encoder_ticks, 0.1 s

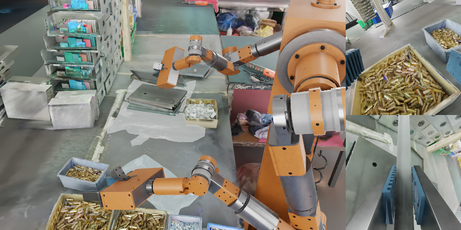R joints 145 -84 -139 -97 -15 113 10, 573 -253 176, 72 -47 -51, 2 -72 70, 14. L joints -70 -98 99 -140 13 52 20, 464 394 144, 93 1 -36, -11 -94 -32, 88. Camera 75 867 760, 30 -78 -55, -94 -35 0
3702,1093,462,948,1880,3335,2158,14,1248,934,3176,453,2195,2643,2274,88

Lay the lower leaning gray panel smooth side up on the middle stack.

3703,1092,462,950,1879,3335,2156,0,1249,933,3177,456,2196,2641,2274,88
